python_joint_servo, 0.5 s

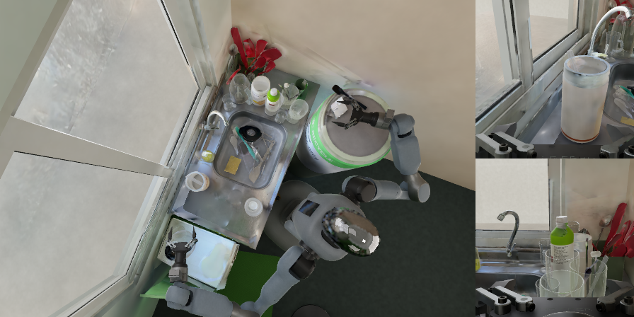R joints -121 54 120 120 66 -33 -55, 300 -444 267, 89 40 -24, 40 -91 -1, 103. L joints 67 -15 -64 -83 -43 32 75, 494 452 222, 63 -64 -44, -72 -69 -1, 102. Camera 391 141 1454, 10 -9 -99, -76 -66 -1
right.servo_j([-2.114, 0.942, 2.087, 2.101, 1.156, -0.582, -0.967])
right.gripper.move(0.103)
left.servo_j([1.170, -0.263, -1.110, -1.444, -0.751, 0.554, 1.304])
left.gripper.move(0.102)

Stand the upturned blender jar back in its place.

left.servo_j([1.514, -0.384, -1.563, -1.282, -0.643, 0.446, 1.447])
left.gripper.move(0.103)
